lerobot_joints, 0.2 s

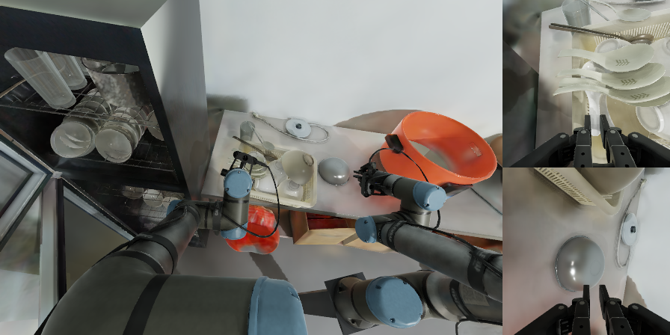R joints -94 -84 -151 9 89 -91, 431 -464 160, 71 -3 -71, 71 -4 71, 16. L joints -103 -102 -131 -3 90 16, 515 41 125, 57 -15 -81, -45 -88 -15, 15. Camera 88 148 838, 53 -20 -82, -20 -97 10
{"right_j1.pos": -93.6, "right_j2.pos": -84.1, "right_j3.pos": -150.8, "right_j4.pos": 8.9, "right_j5.pos": 89.1, "right_j6.pos": -90.7, "right_grip.pos": 18, "left_j1.pos": -103.5, "left_j2.pos": -101.8, "left_j3.pos": -130.8, "left_j4.pos": -2.7, "left_j5.pos": 90.5, "left_j6.pos": 15.9, "left_grip.pos": 17}

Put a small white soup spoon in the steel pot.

{"right_j1.pos": -93.6, "right_j2.pos": -84.1, "right_j3.pos": -150.8, "right_j4.pos": 8.9, "right_j5.pos": 89.1, "right_j6.pos": -90.7, "right_grip.pos": 18, "left_j1.pos": -104.2, "left_j2.pos": -98.6, "left_j3.pos": -127.8, "left_j4.pos": -13.7, "left_j5.pos": 91.9, "left_j6.pos": 16.1, "left_grip.pos": 0}
